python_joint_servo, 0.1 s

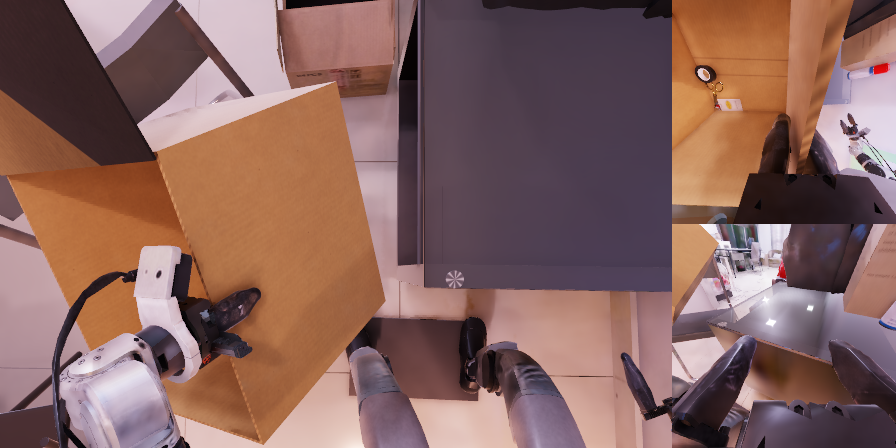R joints 6 -15 -19 56 16 -52 56, 196 -225 101, 90 36 -25, 37 -93 -1, 79. L joints -45 84 -20 35 -39 76 -77, 265 321 300, 39 -50 -77, -3 -84 54, 4. Camera 299 208 846, 9 4 -100, 3 -100 -3
right.servo_j([0.102, -0.259, -0.331, 0.976, 0.288, -0.909, 0.975])
right.gripper.move(0.079)
left.servo_j([-0.780, 1.466, -0.348, 0.613, -0.687, 1.328, -1.345])
left.gripper.move(0.004)

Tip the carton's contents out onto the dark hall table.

left.servo_j([-0.790, 1.438, -0.247, 0.753, -0.758, 1.344, -1.351])
left.gripper.move(0.000)
